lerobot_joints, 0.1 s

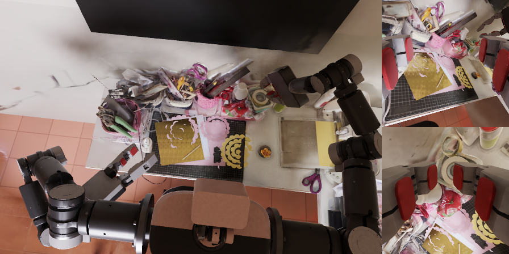R joints -7 85 -149 50 -125 84 87, 582 -219 226, 40 11 -91, -70 -61 -38, 31. L joints -123 -47 77 115 -86 109 -154, 258 252 230, 79 -56 -24, -36 -75 55, 106. Camera 6 58 1296, 33 2 -94, 11 -99 1
{"right_j1.pos": -7.3, "right_j2.pos": 85.3, "right_j3.pos": -148.9, "right_j4.pos": 49.6, "right_j5.pos": -125.4, "right_j6.pos": 84.3, "right_j7.pos": 86.8, "right_grip.pos": 30, "left_j1.pos": -123.4, "left_j2.pos": -47.3, "left_j3.pos": 76.9, "left_j4.pos": 115.2, "left_j5.pos": -86.4, "left_j6.pos": 109.4, "left_j7.pos": -154.1, "left_grip.pos": 100}

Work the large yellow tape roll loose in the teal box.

{"right_j1.pos": -7.3, "right_j2.pos": 85.3, "right_j3.pos": -148.9, "right_j4.pos": 49.6, "right_j5.pos": -125.4, "right_j6.pos": 84.3, "right_j7.pos": 86.8, "right_grip.pos": 27, "left_j1.pos": -123.7, "left_j2.pos": -47.2, "left_j3.pos": 77.0, "left_j4.pos": 115.1, "left_j5.pos": -86.4, "left_j6.pos": 109.5, "left_j7.pos": -154.2, "left_grip.pos": 100}
